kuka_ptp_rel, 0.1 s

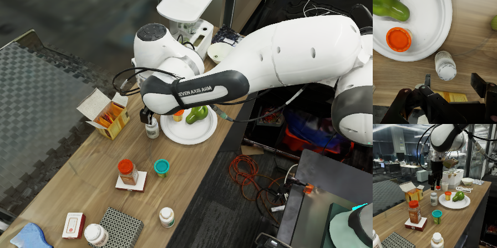R joints 1 35 -1 -90 1 130 -12, 724 1 132, 10 1 -100, -18 98 -1, 64. Camera 372 400 851, 27 -48 -83, -87 -49 0

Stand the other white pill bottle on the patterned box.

PTP_REL {A1 0.13, A2 0.00, A3 -0.17, A4 0.10, A5 0.29, A6 -0.15, A7 -0.15}
GRIP(64.5)
